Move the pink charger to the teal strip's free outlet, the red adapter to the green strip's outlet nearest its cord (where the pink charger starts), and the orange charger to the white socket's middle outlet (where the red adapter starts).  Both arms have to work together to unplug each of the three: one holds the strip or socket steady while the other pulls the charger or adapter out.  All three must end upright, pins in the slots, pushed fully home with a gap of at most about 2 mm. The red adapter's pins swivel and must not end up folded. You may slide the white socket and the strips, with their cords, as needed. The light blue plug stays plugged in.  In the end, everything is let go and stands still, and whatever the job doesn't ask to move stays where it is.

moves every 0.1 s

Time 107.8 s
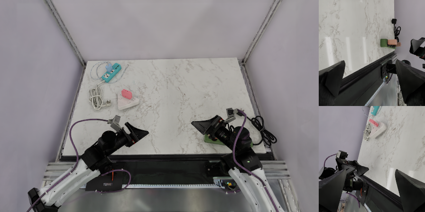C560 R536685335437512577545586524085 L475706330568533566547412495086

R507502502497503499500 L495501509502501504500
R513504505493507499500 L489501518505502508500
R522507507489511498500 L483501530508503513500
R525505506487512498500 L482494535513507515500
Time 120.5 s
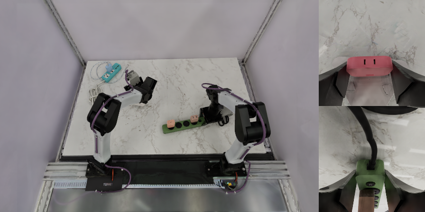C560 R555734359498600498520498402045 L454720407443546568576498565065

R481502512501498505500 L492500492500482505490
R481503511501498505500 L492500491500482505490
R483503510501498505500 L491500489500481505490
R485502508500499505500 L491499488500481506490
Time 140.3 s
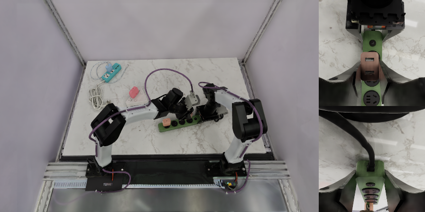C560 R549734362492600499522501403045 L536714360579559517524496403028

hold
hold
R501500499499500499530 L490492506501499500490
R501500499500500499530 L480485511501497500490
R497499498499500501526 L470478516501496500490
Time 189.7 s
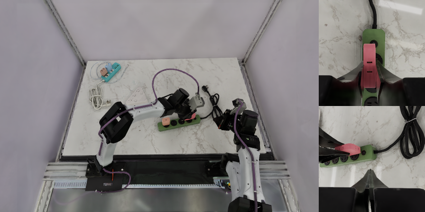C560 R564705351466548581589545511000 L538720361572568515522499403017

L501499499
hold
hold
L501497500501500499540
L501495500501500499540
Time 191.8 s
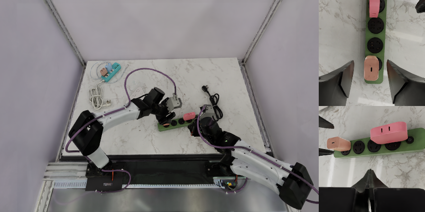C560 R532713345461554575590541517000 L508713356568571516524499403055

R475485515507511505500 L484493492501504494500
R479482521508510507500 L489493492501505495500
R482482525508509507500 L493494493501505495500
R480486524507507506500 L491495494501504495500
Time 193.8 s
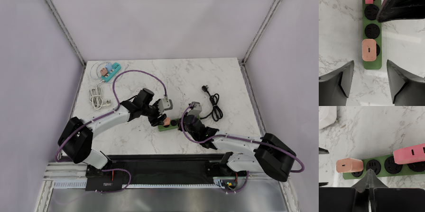C560 R518717355466548581589545511000 L499711353572568513520498402055

R502500501
R502501501
hold
hold
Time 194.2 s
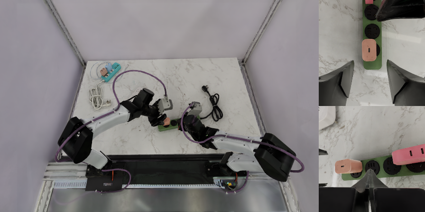C560 R518717355467548581589544510000 L499711353572568513520498402055

hold
hold
R498504502 L503505501
R496509504 L506510501
R494515507 L510517502
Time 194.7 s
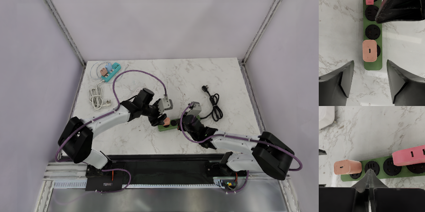C560 R518719356468548581590543510000 L500711353573567514520499402055

R494518508501500501500 L511523503
R495514507 L510523501
R497511504502499503500 L508522499
R500510501 L507519499
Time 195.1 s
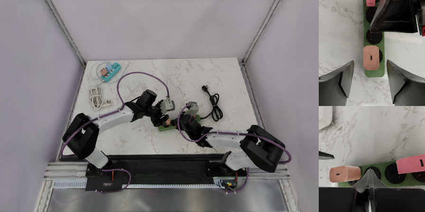C560 R515722359468547582589544510000 L503715354573567513519499402055

R503512498 L506518500
R503515496 L505518499
R503513494 L503516498
R503514494 L503515498
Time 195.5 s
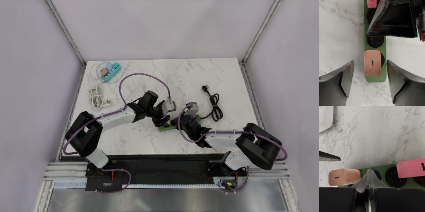C560 R515723360467545583589545511000 L504718355573567514519499402055

R504514493 L503516497
R505516493497499498500 L503517497499498502500
R505516492497498498500 L502516496499498503500
R505513492497498498500 L501513496499498502500
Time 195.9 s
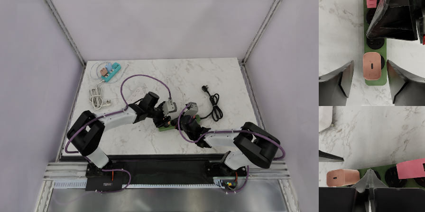C560 R515724360467545583589545511000 L505720355573567514519500402055

R505512492498499499500 L500510497498498502500
R505511492498499499500 L499510498498498502500
R505512492497499499500 L499510497498498502500
R505511494497499498500 L499510497498499502500
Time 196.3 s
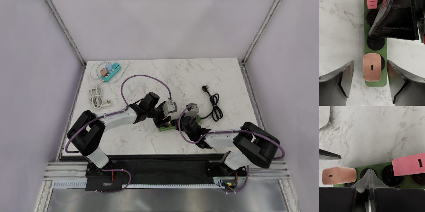C560 R516726359468545583589545510000 L505720355573567515520500402055

R502506496 L499510497498499502500
R500504496 L499507497
R500504497 L499503498
R501504497
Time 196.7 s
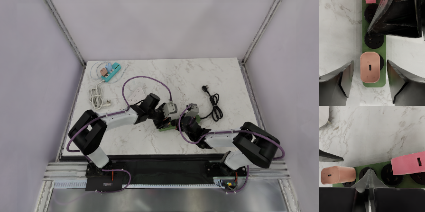C560 R516726359467545583589545510000 L505723354572568514521499402055

R501504497
R501504497
R501504497
R502504498
R502504498
R502504498
R501504498
R501504498
R501504498
R501505498 L500498500500500500460
R501506498 L500499500500500500460
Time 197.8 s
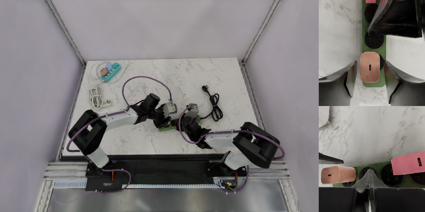C560 R516726359467545583589545511000 L505723354572568514521499402036

R501506498 L500499500500500500460
R502505498 L500499501500500500473
R502505498 L500499501500500500473
R502506498 L500499500500500500473
R502505498
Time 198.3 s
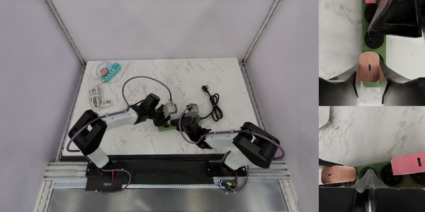C560 R516726359467545583588545511000 L505723354572568514521499402027

R502505499
R503505499
R502505499
R502505499
R502505498
R502505498
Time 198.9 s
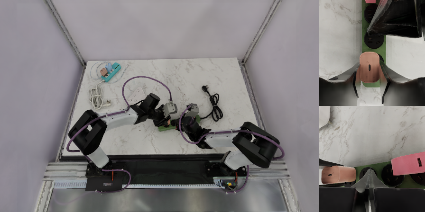C560 R516726359467545583588545511000 L505723354572568514521499402027

R502505498
R503505498
R508515494496500495500
R513526488493499491500
R518534484490499488500 L506485504503501497490
R523542479487498485500 L511471508506501493490
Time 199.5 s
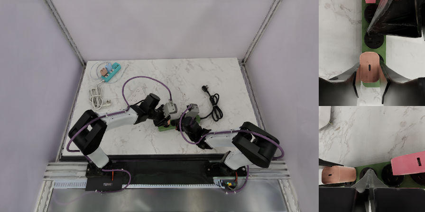C560 R516726359466544583588546511000 L505723354572568514521499402027

R525544477486498483500 L513466510507501492490
R524542477487498484500 L516455512509502490490
R524542477487498484500 L520445515511502487490
R525542478487498483500 L522442516512502486490
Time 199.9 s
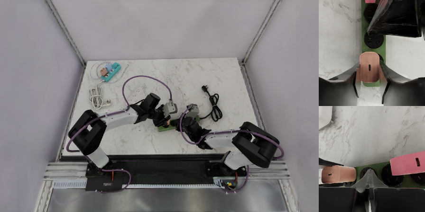C560 R515726359465544583587548512000 L505723354570570513521498402027

R527542479487499482500 L523440518514502484490
R527542479488499482500 L524440519514502484490
R528542479488500482500 L525441519514502483490
R527542479488500482500 L523449518513502485490
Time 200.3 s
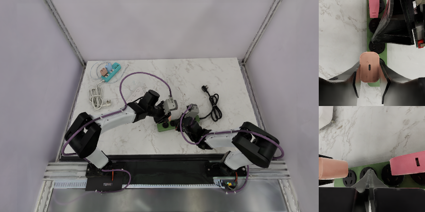C560 R515726359464544582587548512000 L506715356574565517521502402027

R528542480488500482500 L517471511508502490490
R528542480488500482500 L505491500500502498490
R528542480488500482500 L499498495496501503490
R521530486491500486500 L496500492494501505490
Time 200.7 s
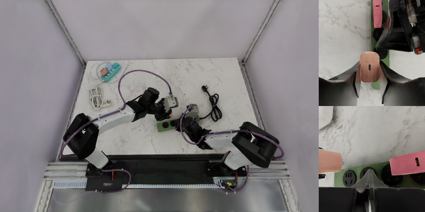C560 R515726359464544582587548512000 L508709357576561519521505402027

R515519492494501490500 L493502490493500507490
R511512496497501492500 L492505490493500507490
R508508498498501494500 L493505491494500506490
R505504500499501495500 L495503495496500504490
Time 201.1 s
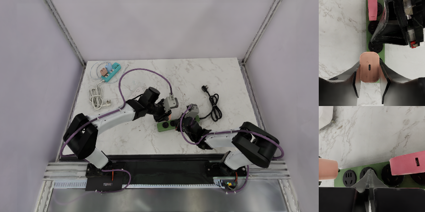C560 R515726359464544582587548512000 L506710355573567515521500402027

R504500502500502497500 L498501497497500503490
R502497503501502498500
R500494505502502499500
R499492506502502500500
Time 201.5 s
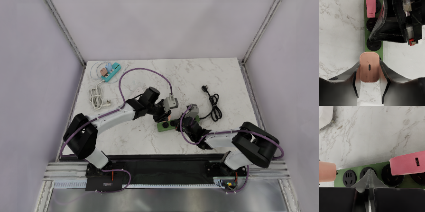C560 R515726359464544582587548512000 L505710354572568514520499402027

R498489507503502501500
R497486508504502502500
R496484509504502502500
R496483509504502502500 L501503500
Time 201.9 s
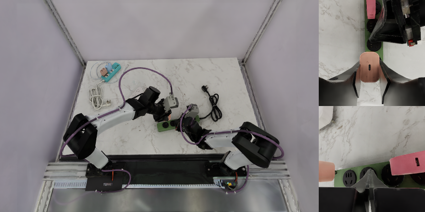C560 R515726359464544582587548512000 L506709354572568514520499402027

R496484509504502502500 L500504500
R496484508504502502500 L500504500
R496484508504502502500 L500503501
R496484508504502502500
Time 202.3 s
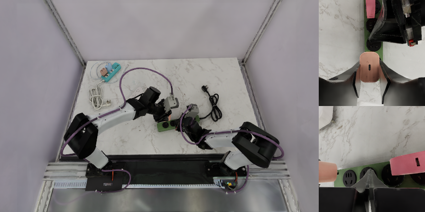C560 R515726359464544582587548512000 L506710354572569514520499402027

R496484509504502502500
R496484508504502503500
R497485508505502503500
R497485507505502503500
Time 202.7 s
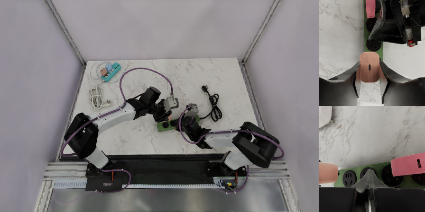C560 R515726359465545582587547512000 L506710354571569514520498402027

R497485507505502504500
R496485507505501504500
R495486507505501504500
R494487506504500504500
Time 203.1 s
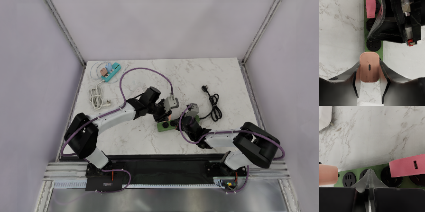C560 R515725360466544583588547511000 L506710354571569514520498402027

R494489504503500504500
R496492503502500503500
R497495501
R499498500
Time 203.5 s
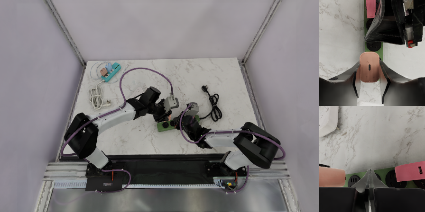C560 R514722361465541584586549512000 L506710354571569514520499402027

hold
hold
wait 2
R502493495 L492495508500496499490
R504485490 L484490515499493498490
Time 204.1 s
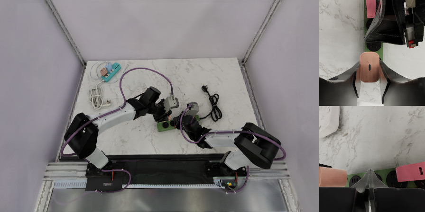C560 R514721361465540585586549512000 L506710355571569514521498402027

R507477484 L474488524499489498490
R509475480 L466486530498486497490
R511482478496500497500 L465484529498486496490
R519491478494500494500 L465484527498486495490
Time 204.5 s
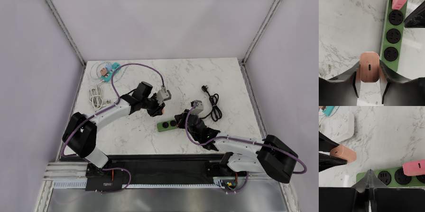C560 R515708358463534586583553515000 L497710363569569522534496406027

R525498478492500492500 L466484525498487494490
R530500477491500491500 L465486525498487494490
R523505482492500492500 L476488515498491495490
R526508484491499491500 L477488515499492495490
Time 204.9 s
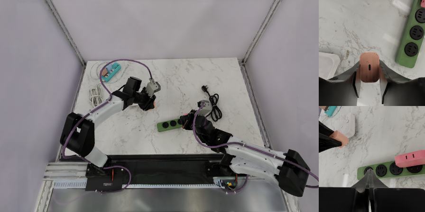C560 R522700352463535586584552515000 L485709374565568533550494414027

R530511484490499490500 L476488516498491494490
R536509482490498490500 L470489522498489494490
R527507483492497492500 L475490518499491494490
R521508484492496492500 L476492518498491495490
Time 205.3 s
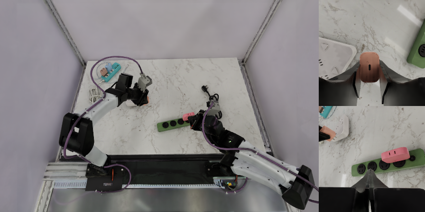C560 R532697350466537587585551512000 L476707381562567541561492421027

R517513485491495491500 L477495518497491494490
R519514485490495490500 L472495524497489494490
R515511487492496492500 L477498519497491495490
R508510489493496494500 L478500519497491495490
